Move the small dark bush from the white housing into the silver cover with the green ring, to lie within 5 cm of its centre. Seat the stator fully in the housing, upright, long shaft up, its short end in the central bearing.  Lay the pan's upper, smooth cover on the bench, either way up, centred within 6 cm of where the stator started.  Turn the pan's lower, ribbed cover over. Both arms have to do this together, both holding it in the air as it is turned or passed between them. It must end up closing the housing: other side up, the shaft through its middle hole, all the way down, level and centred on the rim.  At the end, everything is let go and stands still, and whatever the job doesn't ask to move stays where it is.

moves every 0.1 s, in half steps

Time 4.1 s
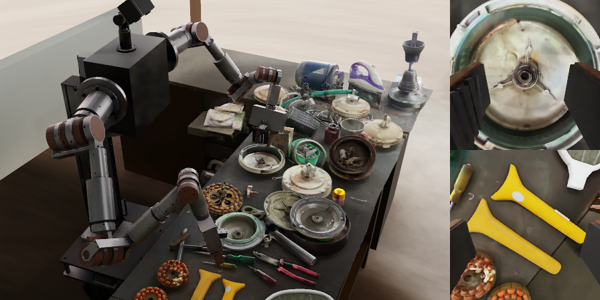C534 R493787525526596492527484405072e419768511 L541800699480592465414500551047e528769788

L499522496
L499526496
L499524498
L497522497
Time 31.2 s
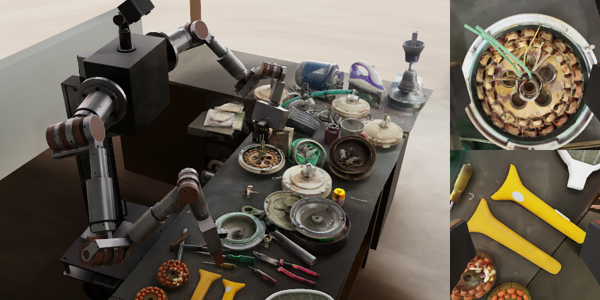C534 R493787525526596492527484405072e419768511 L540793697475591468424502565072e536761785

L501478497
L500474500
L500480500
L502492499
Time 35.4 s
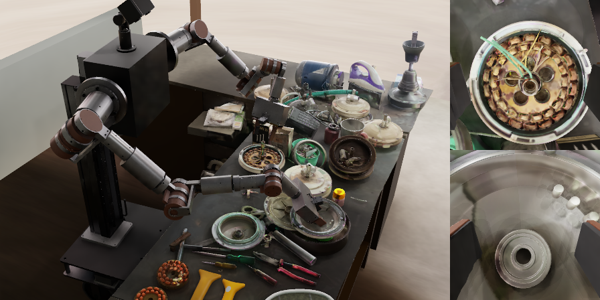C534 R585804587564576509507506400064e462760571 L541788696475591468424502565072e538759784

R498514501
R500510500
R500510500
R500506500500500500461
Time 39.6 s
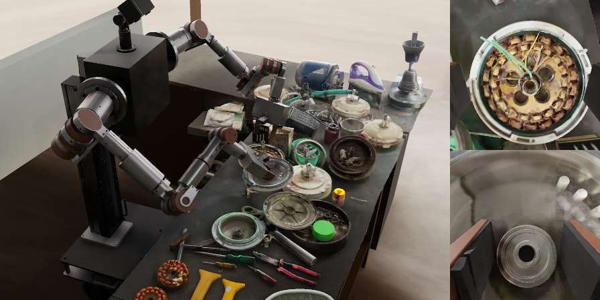C534 R543790634570569518527497404042e458760554 L541788696475591468424502565072e538759784

R357568545497484510490e489500464
R357568530498484511490e490498467
R367560516498486511490e490496467
R381554502498488511490e492496473
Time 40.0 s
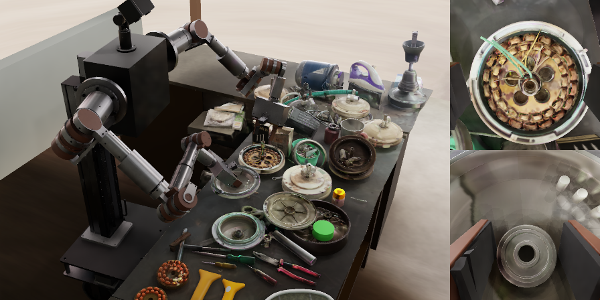C534 R512805641562575524538499407042e456760547 L541788696475591468424502565072e538759784

R401542499499492509490e493496477
R428532495498494507490e497498486
R460518496500496504490e497498493
R486506497e499500498
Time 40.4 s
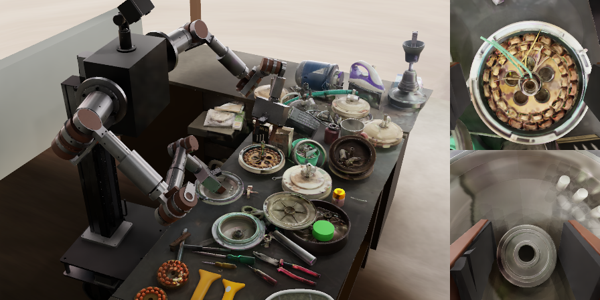C534 R496812640556578527542501409042e455760544 L541788696475591468424502565072e538759784

hold
hold
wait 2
R502512499
R500524500
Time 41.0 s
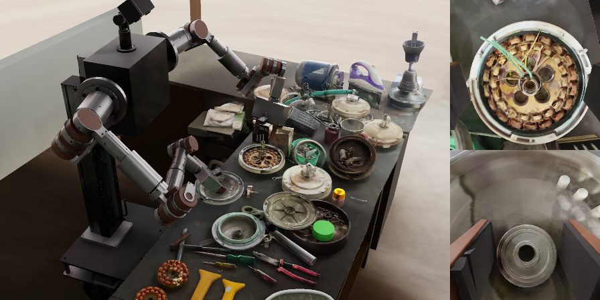C534 R496813641557578527542501409042e455760543 L541788696475591468424502565072e538759784

R500524500
R500522500
R498520501
R498518501
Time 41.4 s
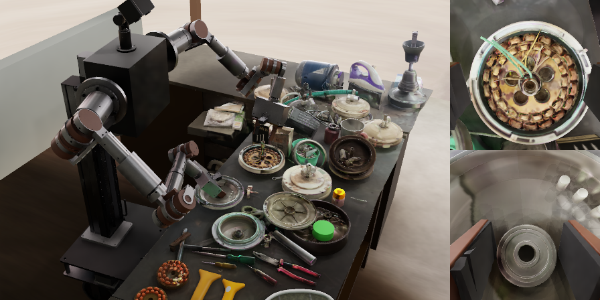C534 R496818640557578526542500409042e453762543 L541788696475591468424502565072e538759784

R500514500
R499508498
R499506498
R500508500
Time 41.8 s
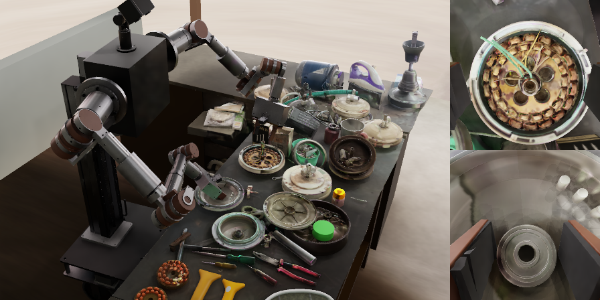C534 R496820640557578527542500409042e452762543 L541788696475591468424502565072e538759784

R500506500500500500519
R500502500500500500519
R500500500500500500506
hold
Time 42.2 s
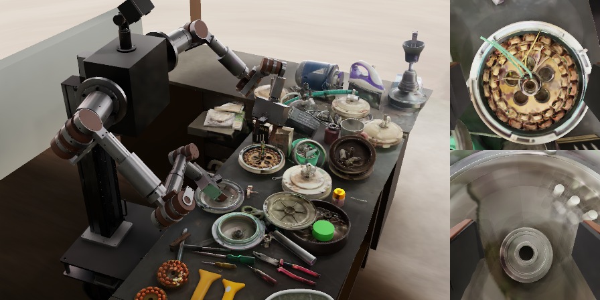C534 R496820640557578527542500409060e452763543 L541788696475591468424502565072e538759784

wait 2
R500488500
R498476501
R501478502
R503478501500500500512e516482503
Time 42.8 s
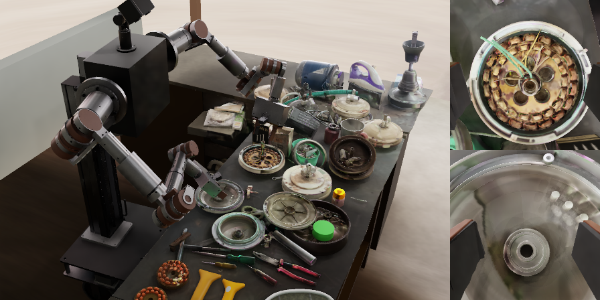C534 R496817640556578527542500409060e453762543 L541788696475591468424502565072e538759784

R500474500500500500512
R500476500
R500476500
R503472501
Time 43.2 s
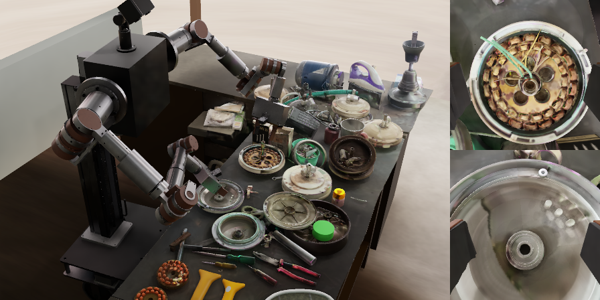C534 R496811640556578526542500409072e456758543 L541788696475591468424502565072e538759784

R503480501
R500492500
hold
hold
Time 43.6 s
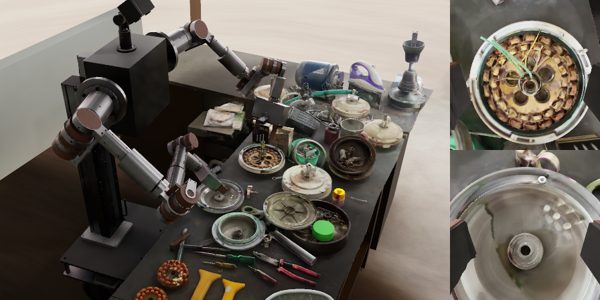C534 R496809640556578526542500409072e457757543 L541788696475591468424502565072e538759784

hold
L503502490501496502500e500500494
L511506466500488504500e502502476
L520510435500476506500e504502454
L528514404501464508500e506500431
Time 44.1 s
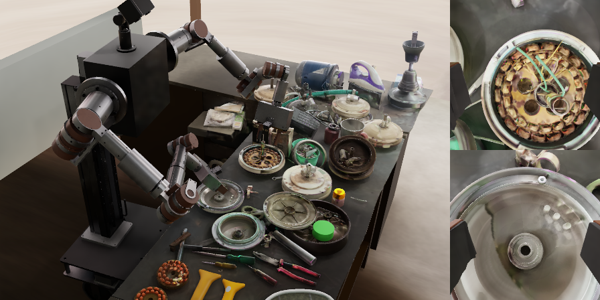C534 R496809640556578526542500409072e457757543 L545790687477591465415499553072e538758777

L532514379499458509500e506498414
L532516364501454508500e503492399
L532514351502452506500e500482387
L528510346501452504500e496474382
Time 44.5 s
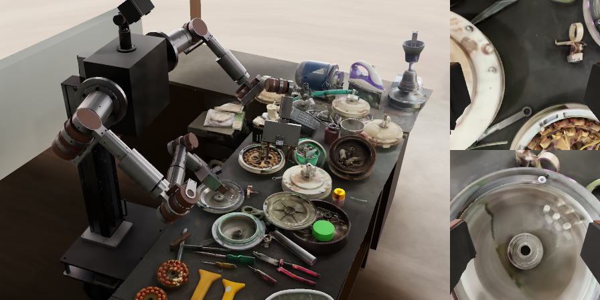C534 R496809640556578526542500409072e457757543 L553794656487590458402494517072e539756755

L522502347501454502500e491466379
L517494351499456498500e486458382
L512488361498460494500e480454390
L507480376495466493500e476454400
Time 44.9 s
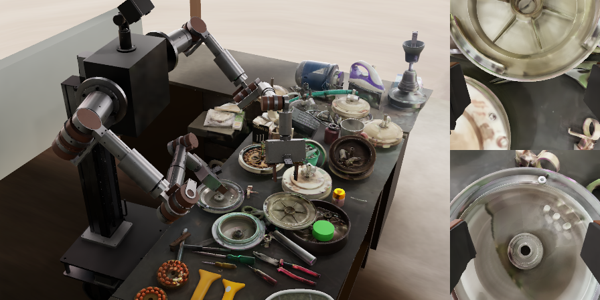C534 R496809640556578526542500409072e457757543 L558793625504589455402495483072e536747731

L504474392495472491500e474454414
L501474412495478491500e476458430
L500478436495484491500e482470451
L500486466498492494500e488482473
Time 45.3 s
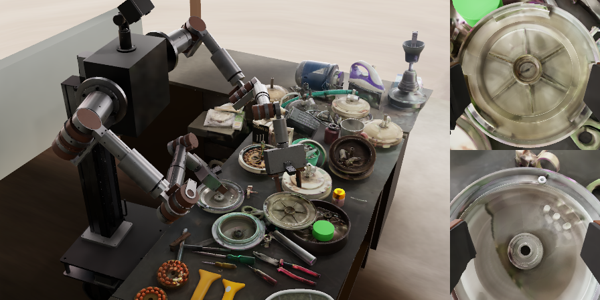C534 R496809640556578526542500409072e457757543 L558788608516587453405500467072e531740717

L498494488e496494489
hold
hold
hold
hold
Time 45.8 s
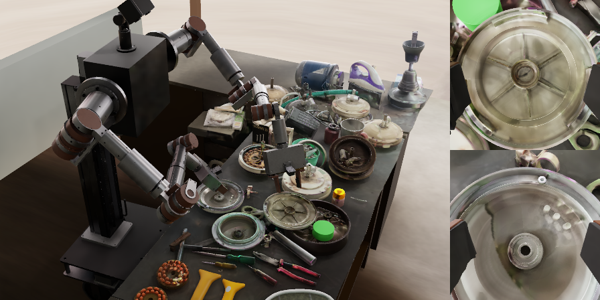C534 R496809640556578526542500409072e457757543 L558788607517587453406501467072e531739716

L503512497500500500491
L504522492501500502491
L502520493
L502520493
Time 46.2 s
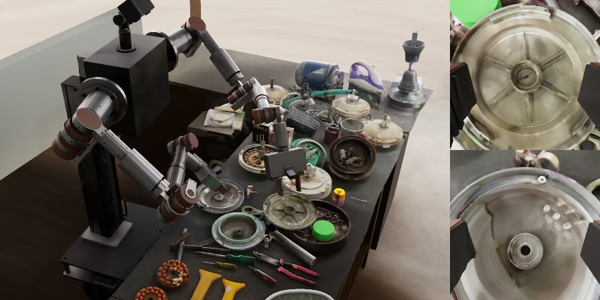C534 R496809640556578526542500409072e457757543 L559791606516587454406500467065e530739715

L504524492501500502500
L504520492
L504518492501500504500
L503524490
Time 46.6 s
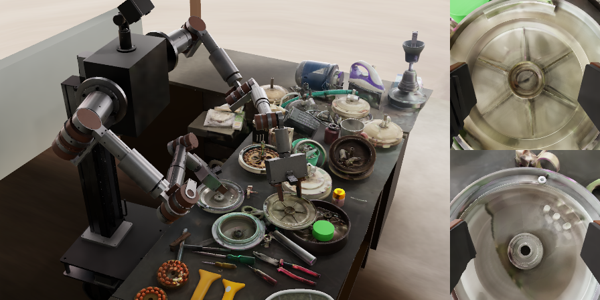C534 R496809640556578526542500409072e457757543 L560797604514588455406498467065e527738712

L504518492
L502518493501500502500
L503524490
L502520493501500502500
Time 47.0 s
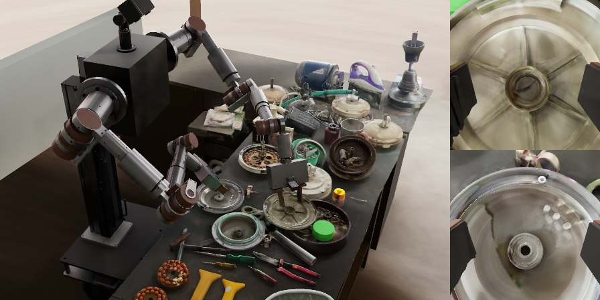C534 R496809640556578526542500409072e457757543 L560801603514588455406498467065e525737709

L500520496
L500524496
L499516498
L500514500
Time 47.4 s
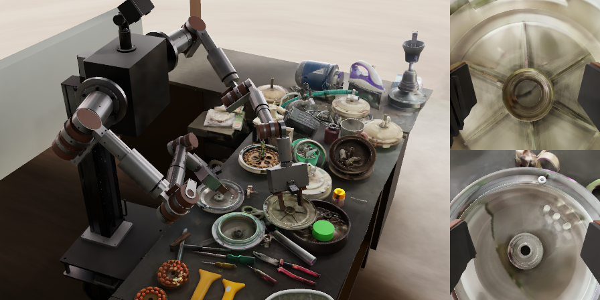C534 R496809640556578526542500409072e457757543 L561804602513588455406497467065e524737708

L500522500501500502500
L498518501
L498510501
L498510501
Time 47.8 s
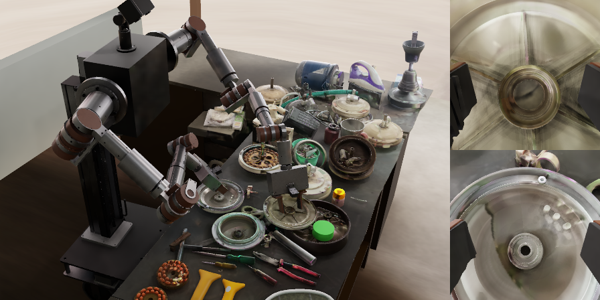C534 R496809640556578526542500409072e457757543 L561808602513589455406496467065e523737707

L500510500
L500504500500500500462
L500500500500500500462
L500500500500500500483
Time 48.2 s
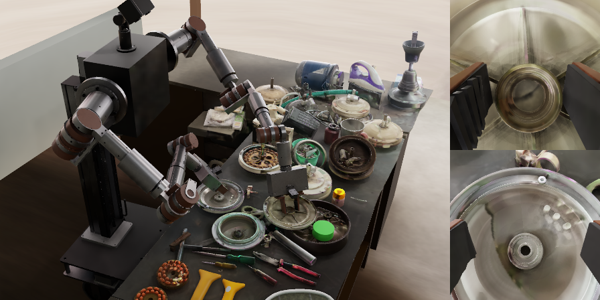C534 R496809640556578526542500409072e457757543 L561809602513589455406497467044e522737707

L500500500500500500483
L500500500500500500483
L500488500
L500476500
L500484500
L500482500
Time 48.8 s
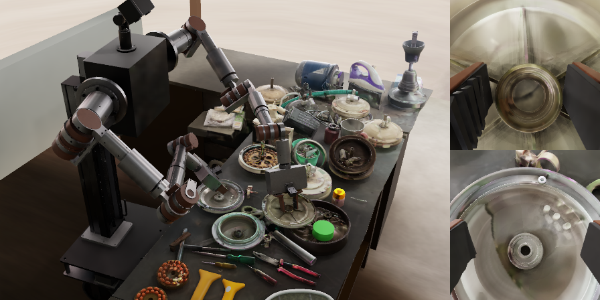C534 R496809640556578526542500409072e457757543 L559806602512589455406496467044e523737707

L500476500
L502482499
L502482499
L500476500
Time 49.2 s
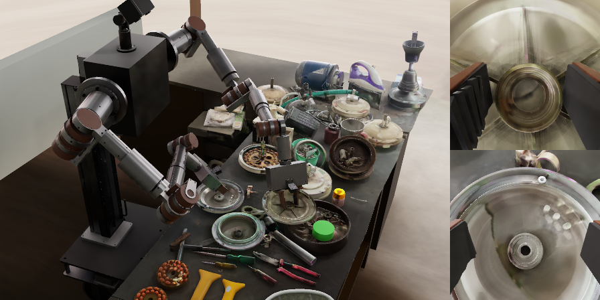C534 R496809640556578526542500409072e457757543 L559801602512589456406496467044e524736707

L501482497
L501482497
L500474500
L502482499
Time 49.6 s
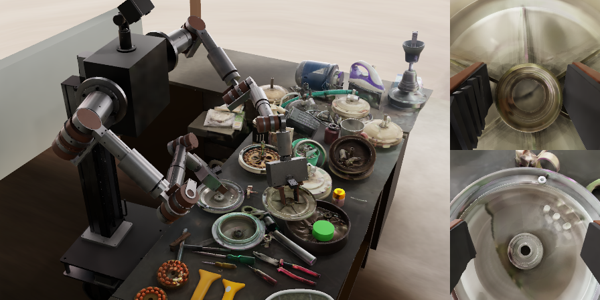C534 R496809640556578526542500409072e457757543 L559797601512589455405496468044e525734707

L502496499
hold
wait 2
L493498494497498503490e501504502
L480494480487490516490e500512506
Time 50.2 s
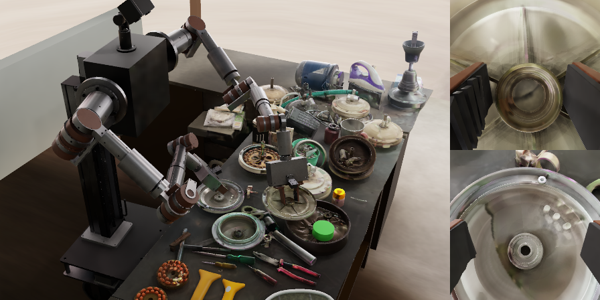C534 R496809640556578526542500409072e457757543 L558796600510588453406492466044e525735708

L464486462475480531490e500524513
L454474451465472543490e501534519
L453454443457466557490e499544526
L463436446452460567490e498548529
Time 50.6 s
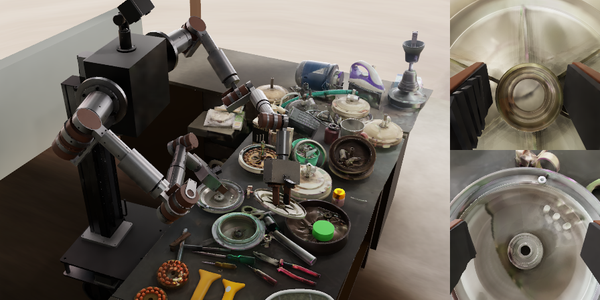C534 R496809640556578526542500409072e457757543 L548788588494571429428448454044e525742712

L478416453449456575490e496552534
L498400467450456578490e494552534
L522392483452458582490e491550533
L543390501451462580490e489548534
